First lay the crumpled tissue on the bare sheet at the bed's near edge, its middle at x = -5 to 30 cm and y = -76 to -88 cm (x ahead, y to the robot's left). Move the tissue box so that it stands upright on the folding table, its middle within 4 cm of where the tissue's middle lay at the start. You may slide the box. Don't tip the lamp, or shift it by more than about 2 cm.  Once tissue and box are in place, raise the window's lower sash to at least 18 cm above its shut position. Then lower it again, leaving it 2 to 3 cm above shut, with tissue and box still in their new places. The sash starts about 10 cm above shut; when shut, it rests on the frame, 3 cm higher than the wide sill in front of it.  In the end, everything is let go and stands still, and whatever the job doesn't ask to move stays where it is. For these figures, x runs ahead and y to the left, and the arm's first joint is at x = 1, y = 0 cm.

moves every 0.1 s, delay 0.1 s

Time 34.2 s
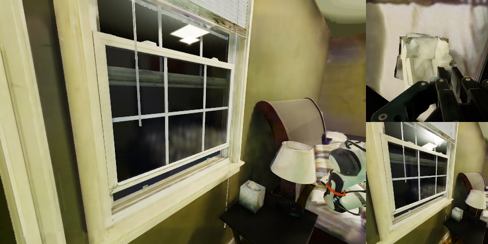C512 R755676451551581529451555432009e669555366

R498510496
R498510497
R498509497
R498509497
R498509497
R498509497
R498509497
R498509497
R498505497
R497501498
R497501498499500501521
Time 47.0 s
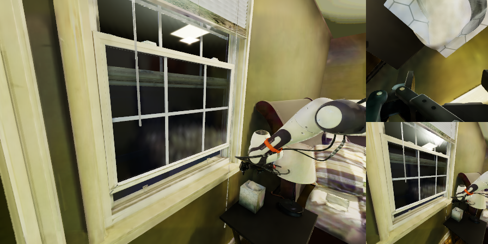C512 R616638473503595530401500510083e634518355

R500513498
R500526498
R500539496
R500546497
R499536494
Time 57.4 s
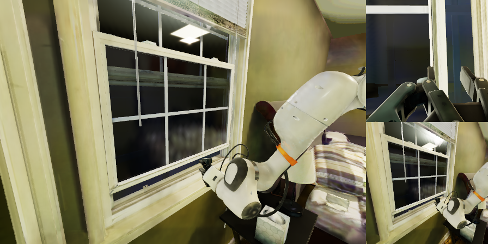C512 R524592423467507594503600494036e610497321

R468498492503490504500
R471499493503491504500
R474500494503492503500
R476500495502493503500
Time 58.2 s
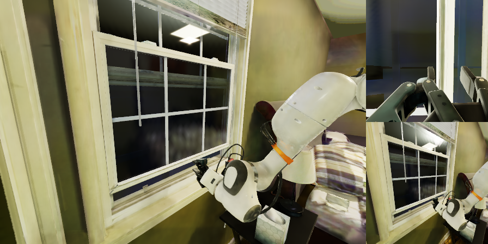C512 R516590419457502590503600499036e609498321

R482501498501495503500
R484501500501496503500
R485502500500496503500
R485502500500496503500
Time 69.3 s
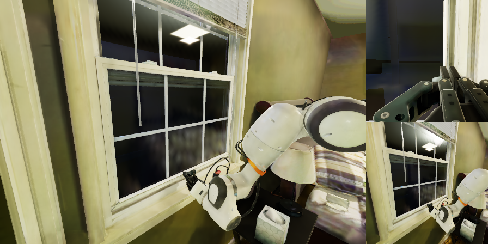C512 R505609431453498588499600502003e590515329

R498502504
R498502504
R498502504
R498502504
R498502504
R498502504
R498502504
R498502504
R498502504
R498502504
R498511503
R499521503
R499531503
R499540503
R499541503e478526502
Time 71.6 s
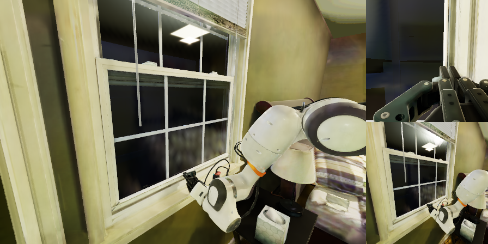C512 R505610431452497588499600503003e589516328

R498503503497501499497
R498503503
R498503503
R498503503
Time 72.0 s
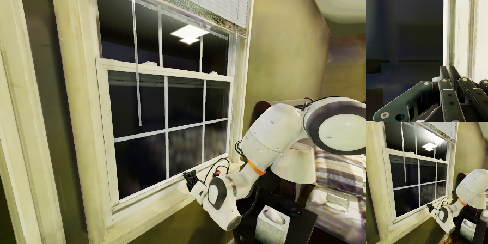C512 R505610431452498588500600502003e589516328

R498503503
R498503503
R498503503
R498503503
R498503503
R498503503
R498503503
R499501502498501499519
R500500500498501499519
R501500499498501499523
R503502495499501499513
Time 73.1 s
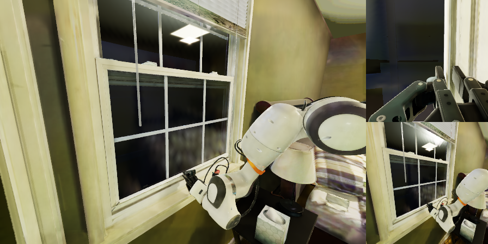C512 R504610432452499588500600501019e589516328

R509502486499502499508
R514502477e500489482
R521498466499502499506e504481476
R528493458
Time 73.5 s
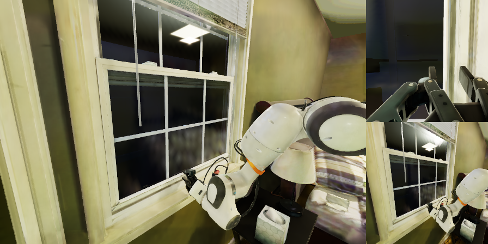C512 R504611430452500588501600500032e589515327

R527489464
R530484466
R531482469500503502500
R530482471500503502500
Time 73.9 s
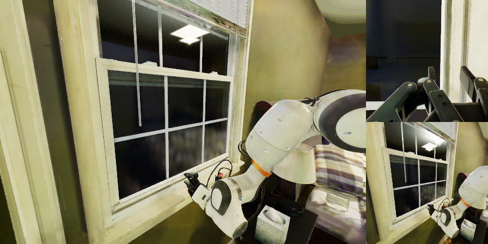C512 R506609422451501587502600500034e590511322

R528484472500503502500
R526486475500503501500
R523489480
R521490483
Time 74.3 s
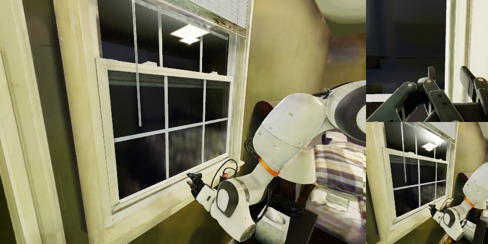C512 R510606416451501587501600500034e593507319

R520490484
R520490484
R520490483
R520490483e509487483
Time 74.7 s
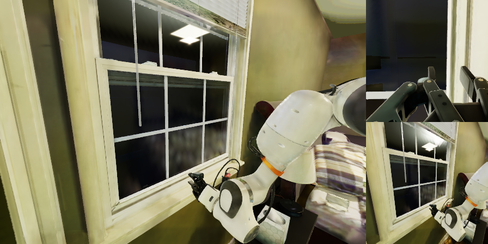C512 R511605414451501587501600499034e594505317

R519491484e508488484
R517492486
R516493489
R516494491500503502500
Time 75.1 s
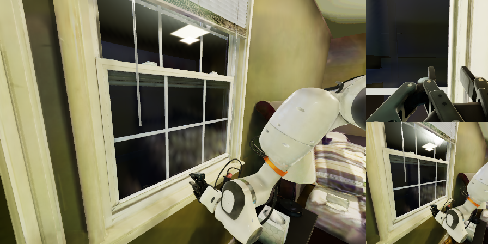C512 R512604412451501587502600500034e595503315

R516495493500503502500
R514496493
R509497494
R505498496
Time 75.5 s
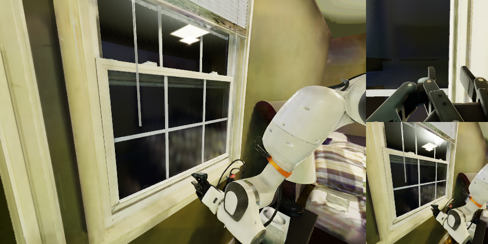C512 R515603410453500588501600500034e596502314

R501499499
hold
R498501502
R498501502
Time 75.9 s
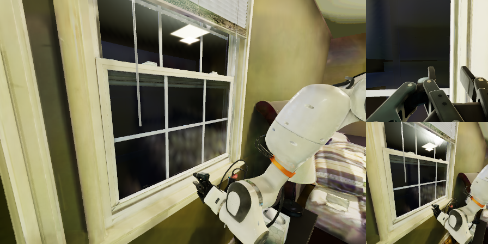C512 R516602409454500589500600500034e597501313

R498501501
R498501501
R498501501
R498501501
R498501501
R498501501
R498501501
R498501501
R498501501
R498501501
R498502501
R498502501
R499502501
R499502501
R499502500
hold
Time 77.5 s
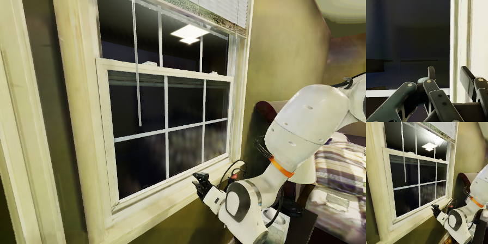C512 R516602410454500589500600500034e597502313

done
